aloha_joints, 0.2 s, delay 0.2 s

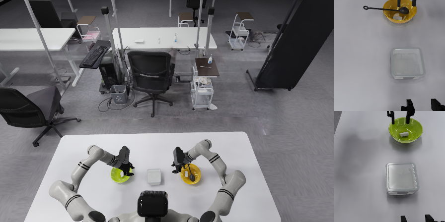R joints 50 82 -106 -77 -91 -88 123, 355 -102 168, -3 47 -88, 100 6 0, 37. L joints -38 -73 102 85 88 87 -124, 338 171 167, 2 -46 -89, -100 -6 0, 36. Camera -74 -48 1248, 65 -1 -76, 0 -100 1
[-0.656, -1.278, 1.784, 1.491, 1.540, 1.525, -2.157, 0.59, 0.868, 1.432, -1.845, -1.336, -1.583, -1.530, 2.139, 0.59]

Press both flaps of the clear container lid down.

done
